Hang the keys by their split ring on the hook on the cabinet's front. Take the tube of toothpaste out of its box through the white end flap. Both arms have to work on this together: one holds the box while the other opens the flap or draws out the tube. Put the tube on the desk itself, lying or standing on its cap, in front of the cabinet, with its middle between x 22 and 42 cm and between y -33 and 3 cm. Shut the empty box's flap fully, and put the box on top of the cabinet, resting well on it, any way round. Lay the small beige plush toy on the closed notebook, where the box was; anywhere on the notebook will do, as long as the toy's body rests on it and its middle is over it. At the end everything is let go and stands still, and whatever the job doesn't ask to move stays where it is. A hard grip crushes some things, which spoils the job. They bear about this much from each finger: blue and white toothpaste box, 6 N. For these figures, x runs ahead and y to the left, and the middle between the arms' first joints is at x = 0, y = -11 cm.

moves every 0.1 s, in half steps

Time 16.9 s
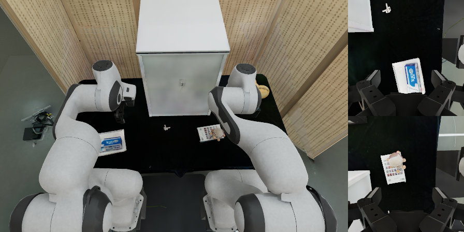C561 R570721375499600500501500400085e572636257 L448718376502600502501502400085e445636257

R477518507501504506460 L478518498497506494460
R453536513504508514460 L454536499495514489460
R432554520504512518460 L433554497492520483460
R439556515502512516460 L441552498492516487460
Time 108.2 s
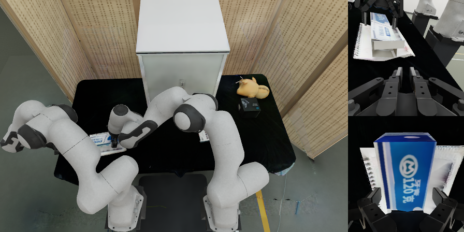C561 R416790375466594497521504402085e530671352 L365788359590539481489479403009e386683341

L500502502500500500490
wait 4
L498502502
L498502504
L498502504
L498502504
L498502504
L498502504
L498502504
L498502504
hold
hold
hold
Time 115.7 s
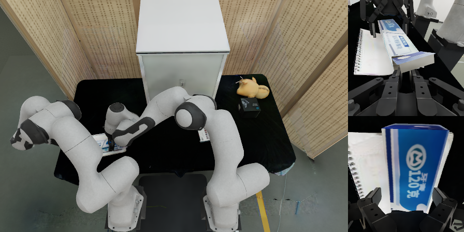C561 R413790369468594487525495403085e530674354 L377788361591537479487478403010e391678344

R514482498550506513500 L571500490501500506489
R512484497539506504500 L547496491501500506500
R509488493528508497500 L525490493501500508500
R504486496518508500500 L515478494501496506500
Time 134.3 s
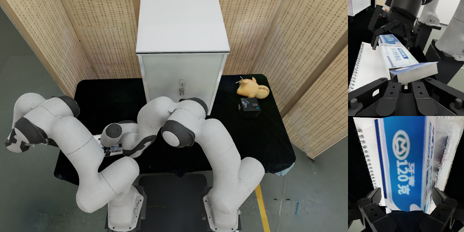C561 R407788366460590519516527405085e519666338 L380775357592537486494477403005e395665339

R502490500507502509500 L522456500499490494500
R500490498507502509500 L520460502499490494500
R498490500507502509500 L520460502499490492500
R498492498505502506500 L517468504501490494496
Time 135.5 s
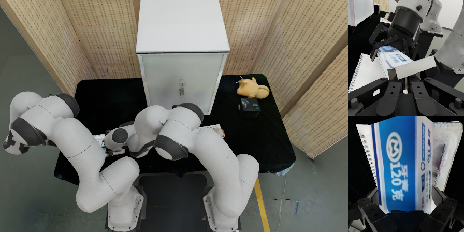C561 R409787366454586524514533407085e513663327 L386767355593535490498477403004e400657335

R492492499 L503484512501492494500
R492492499 L501486512501494494496
R494496499 L501486512501494494514
R496498498 L499490510500496496500
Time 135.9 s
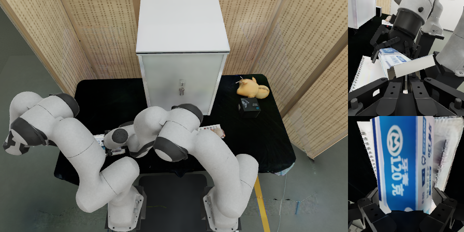C561 R408786366453585524512534407085e513663326 L386766356594534492500477403009e400657335

L497494506
L496498504500498500491
L494500503500500500486
L494500503500500500489
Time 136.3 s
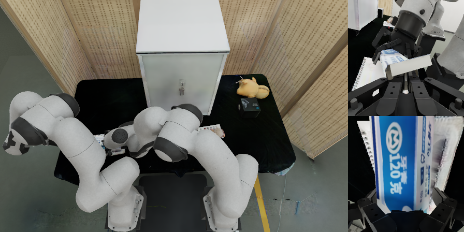C561 R408786366453585525512534407085e512663326 L387765357594533493501477403005e400657335

L496500500
L496502500
hold
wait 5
R504504504502500500500
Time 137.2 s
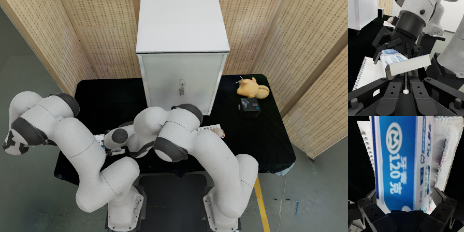C561 R408786366453585525512534407085e512663326 L386765357594533493501477403004e400657335

R509504507504502502500
R511504507506502501500
R513506507506502501500
R513506505508502501500
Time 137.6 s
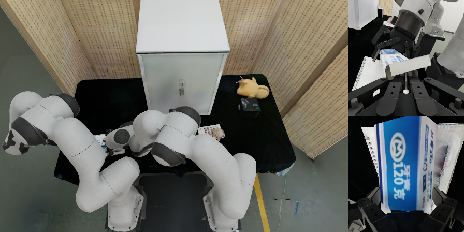C561 R410786368453584527510536407085e510663322 L386765357594533493501477403004e400657335

R511508505506502499500e474506451
R506508501
R502510498
R502510500
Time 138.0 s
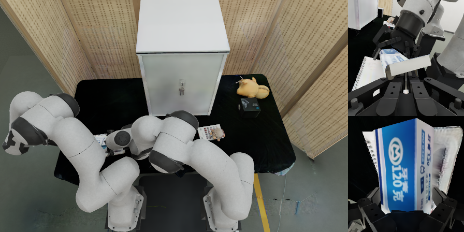C561 R411786368453583529508537407085e509662317 L386765357594533493501477403004e400657335

R500508504504496500500
R501506506504496500500
R498506502
R496508498
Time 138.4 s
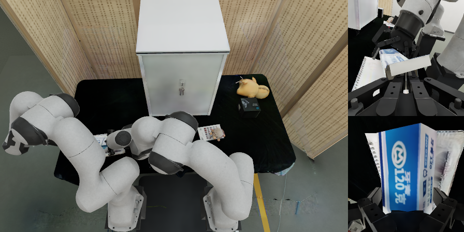C561 R412786368453583530509538408085e508663316 L386765357594533493501477403004e400657335

R496506496
R496504500
R496502502
R496500502
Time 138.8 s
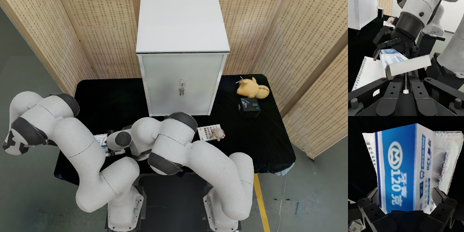C561 R412787368453583529510538408085e508663316 L386765357594533493501477403004e400657335

R496498502
R494498503
R494498503
R496500502
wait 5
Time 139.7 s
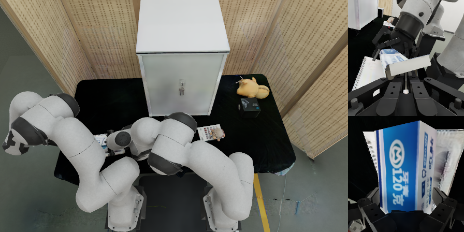C561 R411787368453583530510538408085e507664316 L386765357594533493501477403004e400657335

hold
R500498500498500502500 L502496502
L504492502
R500496502499500506500 L506488503
R500496502497500506500 L508486503
L508488503
R504502498 L506490503
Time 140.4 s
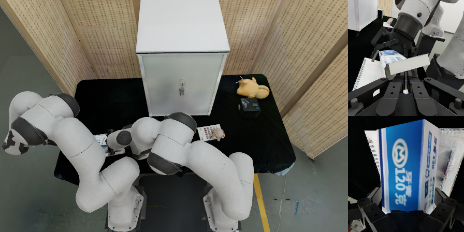C561 R411786369451582529509538408085e507664316 L386764357594533493501477403004e400657335

R502500496 L506492501
R502500498 L506492501
R504500498 L506492501
R504500498 L506494501
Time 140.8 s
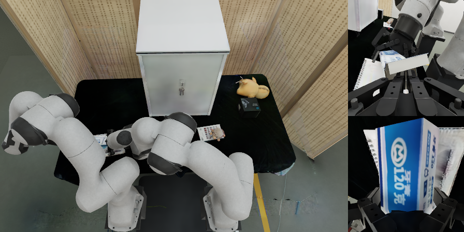C561 R411786369450582529509538408085e507664316 L386764357594533493501477403004e400657335

R504502498 L508496499
R504502498 L508498499
R504502498 L506500497
R504502498 L506500497
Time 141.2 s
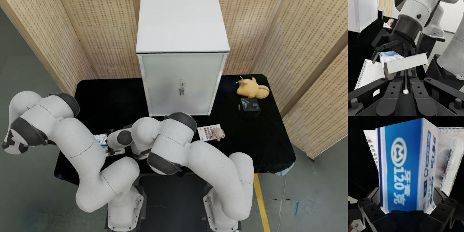C561 R411786369450582528508537408085e507664316 L387763357594533493501478403004e400656335

R504502498 L504502500
R504502498
R504502498
R504502496
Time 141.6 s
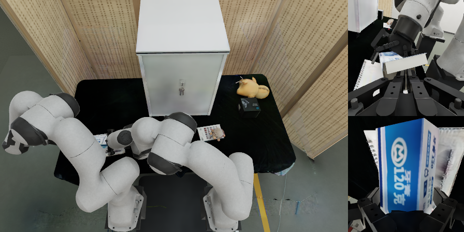C561 R411786369450582528508537408085e507664316 L387763357594533493501477403004e401656335

R504502496
R504502496
R504502496
R504502496
R504502498502500500500
R502498498
hold
R496494502
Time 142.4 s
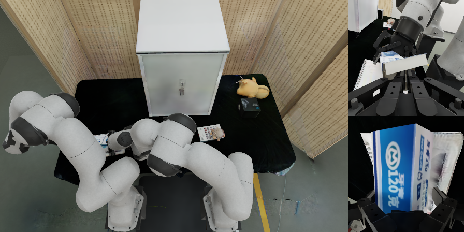C561 R412787368451582529509537408085e507664315 L387763357594533493501477403004e401656335

R495492507
R495492509
R495492507
R494494505
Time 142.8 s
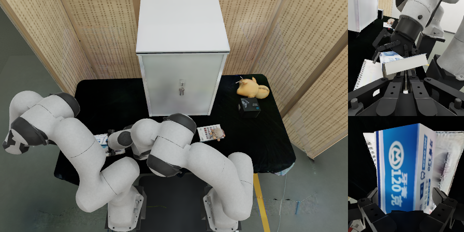C561 R412786368450582529508538408085e507664314 L387763357594533493501477403004e401656335

R496496502
R496498500e495502491
R496498500
R496500500
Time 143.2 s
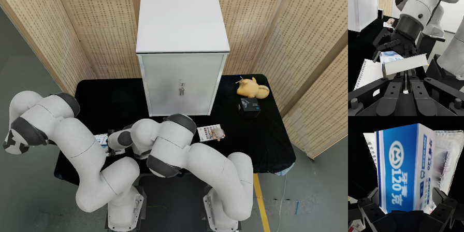C561 R412786368450582529508538408085e507664314 L387763357594533493501477403004e401656335

R494500503
R496502504
R498504504
R498504504
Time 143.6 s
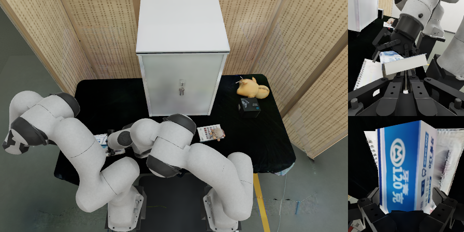C561 R411786368450581529508538408085e506664314 L387763357594533493501477403004e401656335

R498504502
hold
hold
hold
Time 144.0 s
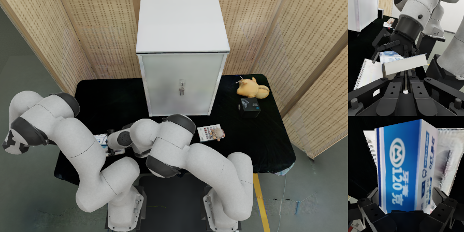C561 R411786369450581529508538408085e506665314 L387763357594533493501477403004e401656335

hold
hold
R502498500502502500484e497500490
R502498500502502500484e497500490
R502498500500502500487
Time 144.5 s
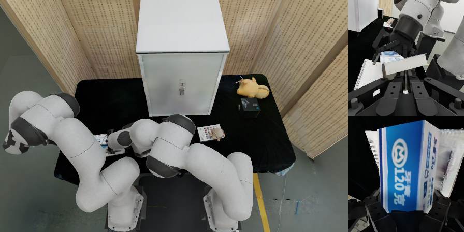C561 R411786369450581530508539408071e506665314 L387763357594533493501477403004e401656335

hold
hold
R502500496
R504502496
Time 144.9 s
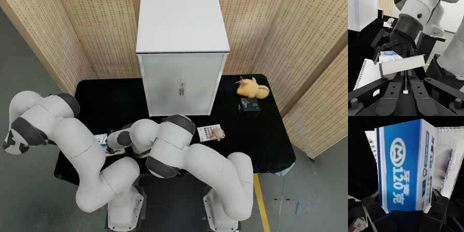C561 R411786369450581530507538408069e506665314 L387763357594533493501477403004e401656335

R503502494
R503502494
R503502494
R503500494
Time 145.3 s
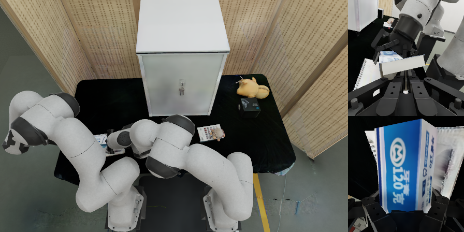C561 R411786369450581530507538408069e506665314 L387763357594533493501477403004e401656335

R504500496
R504500496
R504500496
R504500496
R504500496
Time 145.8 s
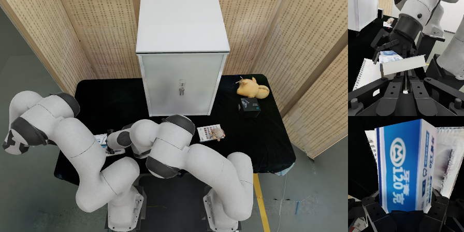C561 R411786369450581530508539408069e506665313 L387764357594533493501477403004e401656335

R504500496
R504500498
hold
hold
